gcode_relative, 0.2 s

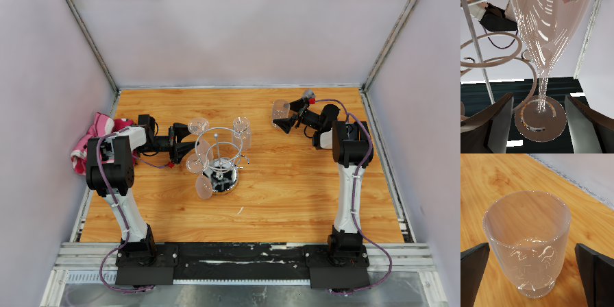R 544 -173 71, 51 86 4, 86 -51 -5, 93. L 353 153 186, 8 -99 -9, 100 9 -3, 53. Camera -177 13 968, 51 2 -86, 0 -100 -2

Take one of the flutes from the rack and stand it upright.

T1 G91 G1 X-15.2 Y-19.9 Z8.8 A-1.5 B2.9 C-2.3 S93.2
T2 G91 G1 X1.7 Y-8.7 Z-0.3 A0.0 B-0.1 C-1.5 S52.3
